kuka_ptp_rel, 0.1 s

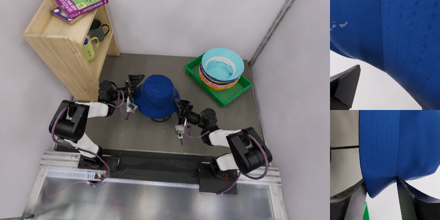R joints 26 80 15 64 -41 -88, 284 -72 180, 38 92 -2, 7 0 100, 47. L joints -12 94 36 61 61 89, 374 98 220, 31 -95 1, 2 -1 -100, 86. Camera -164 -47 958, 47 3 -88, 7 -100 0

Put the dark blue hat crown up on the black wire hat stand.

R: PTP_REL {A1 -0.09, A2 -0.01, A3 -0.24, A4 -0.94, A5 -0.11, A6 -0.45}
R: GRIP(46.6)
L: PTP_REL {A1 0.32, A2 0.99, A3 -0.25, A4 1.61, A5 0.47, A6 -0.10}
